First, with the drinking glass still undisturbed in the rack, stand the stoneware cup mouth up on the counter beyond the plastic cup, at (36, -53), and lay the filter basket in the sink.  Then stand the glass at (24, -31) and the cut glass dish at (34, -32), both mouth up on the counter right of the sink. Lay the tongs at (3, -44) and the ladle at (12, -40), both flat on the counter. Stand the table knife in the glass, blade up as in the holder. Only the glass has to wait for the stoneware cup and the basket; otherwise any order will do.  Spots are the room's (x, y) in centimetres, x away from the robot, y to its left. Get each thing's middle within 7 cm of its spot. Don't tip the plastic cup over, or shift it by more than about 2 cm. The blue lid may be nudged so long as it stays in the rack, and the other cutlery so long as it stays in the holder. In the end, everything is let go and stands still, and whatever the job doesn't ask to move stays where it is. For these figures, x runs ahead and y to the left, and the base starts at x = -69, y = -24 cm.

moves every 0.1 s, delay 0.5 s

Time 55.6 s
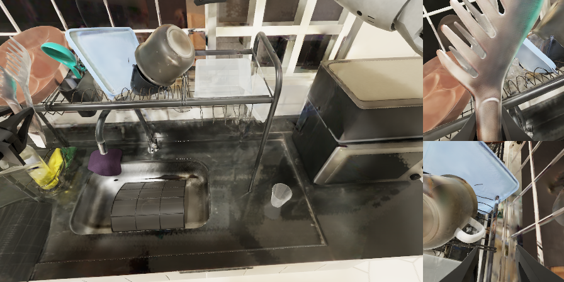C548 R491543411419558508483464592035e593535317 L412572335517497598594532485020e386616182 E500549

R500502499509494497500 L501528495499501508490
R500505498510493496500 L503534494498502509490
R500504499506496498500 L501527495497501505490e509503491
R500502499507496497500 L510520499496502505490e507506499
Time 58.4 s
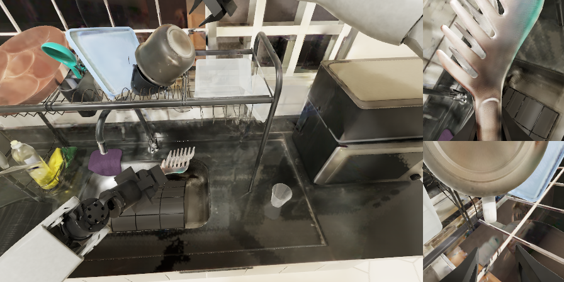C548 R491555409429567521435426518035e599538316 L467629333539553575551556434020e379615208 E500549

R499501499 L531509509495504505490
L521504508497502504490
L520504505501502504490
L524509499503503505490
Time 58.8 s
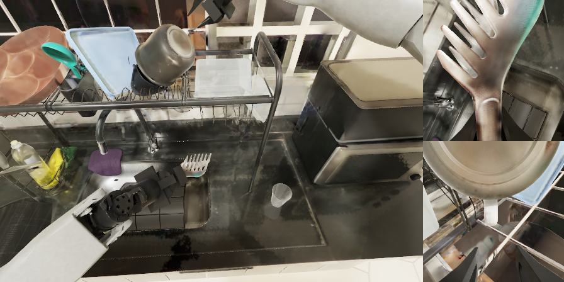C548 R490556409428566522434425512035e599539316 L477636334539562568544552427020e382619219 E500549

L530516492501505505490
L521508497501503503490
L519506498503502504490
L521509496506503506490e516511504
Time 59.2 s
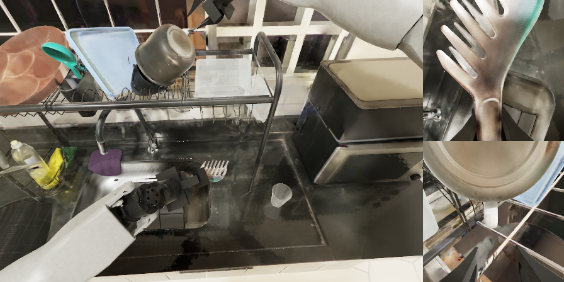C548 R490557409428566521435425512035e598540317 L488641335539568562536551422021e388623230 E500549

L529517489504505506490e519514502
L523512491502503503490
L522512491502503503490
L523511495506504505490
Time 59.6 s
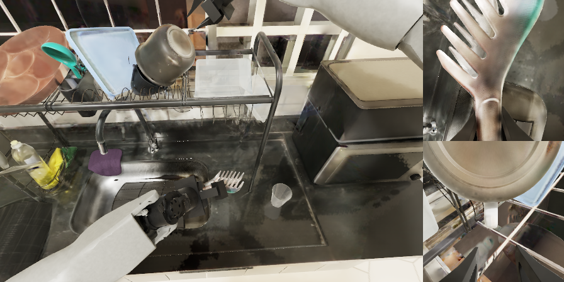C548 R489557409428566521434425512035e598540317 L498647332538569561528554421021e392626234 E500549

L527514493506504505490e520513501
L521510493503503503490e520514496
L522510492503503503490
L526515488503504505490
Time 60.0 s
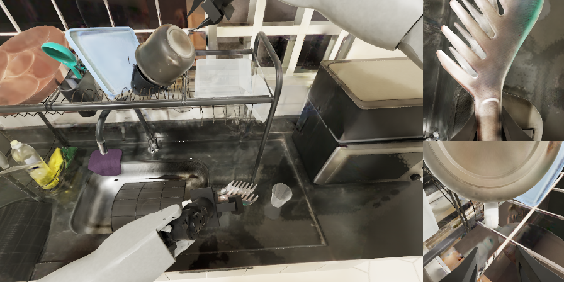C548 R489557409428566521434425512035e598540317 L508653327537569562519560422021e398631235 E500549

L529516489504505506490
L521509496504503503490e523514492
L520507497504502503490e525516487
L525514491505503505490
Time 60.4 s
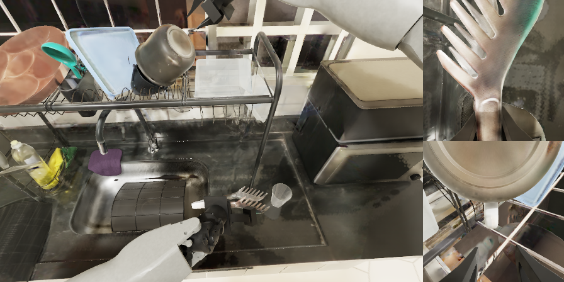C548 R489557409428566521434425512035e598540317 L517659325536567565510567426021e404635236 E500549

L535522480502506505490
L522513490502503503490e523513487
L517508501504501503490e527515481
L522516495504501503490
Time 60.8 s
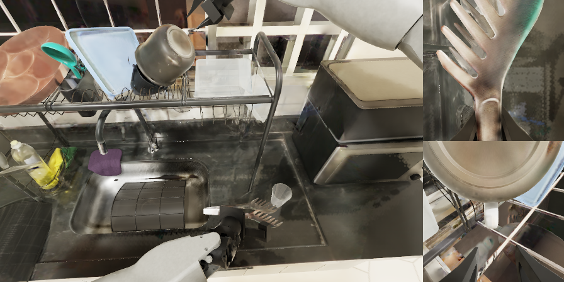C548 R489557409428566521434425512035e598540317 L525664322535565567500572430021e410639237 E500549

L534526481501504503490
L522518488500503502490e525511481
L516514499e527512474
L515517499
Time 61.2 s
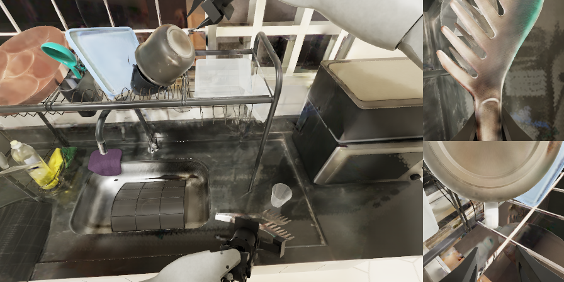C548 R489557409428566521434425512035e598540317 L535671318534564569491575434021e419645234 E500549

L521525489
L515521492e524507477
L508510498e521505476
L506509497
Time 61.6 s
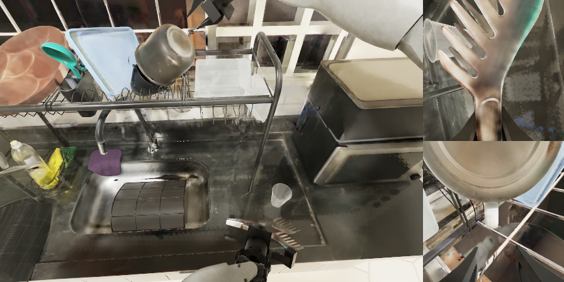C548 R489557409428566521434425512035e598540317 L544679314535564569486576437021e428649228 E500549

L508510494
L504508499
Re499504501 L502508500e512501486
Re499504501 L502503500e506500494
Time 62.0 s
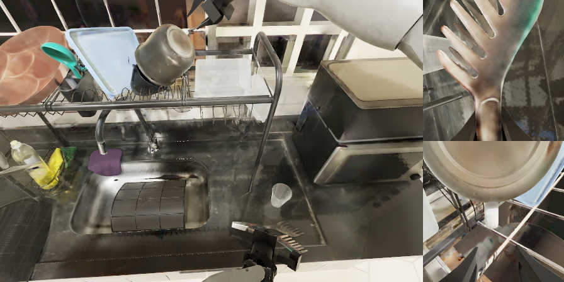C548 R489557409428566521434425512035e598540317 L549687313534564569485576437021e436653221 E500549

L504504496
L504504498
R499497500 L498503505
R499497500e500499500 L498501504e499498503
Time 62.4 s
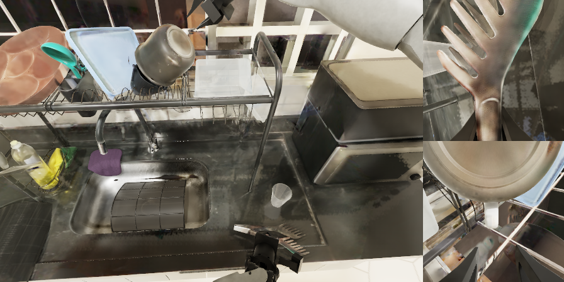C548 R489557409428566521434425512035e598540317 L551689312535564569486576437021e440654217 E500549

R499497500 L498504502
R500498500 L499502503
L499501502
L499499502
